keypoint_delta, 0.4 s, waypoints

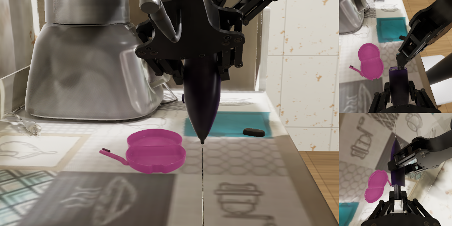R 45 38 459, -50 84 -18, -74 -53 -41, 12. L 29 78 419, 23 64 73, 97 -13 -18, 35. Camera 208, 0 27 96, 100 1 0

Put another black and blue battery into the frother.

R501496506510508503492495493 L500500500466505506534496494
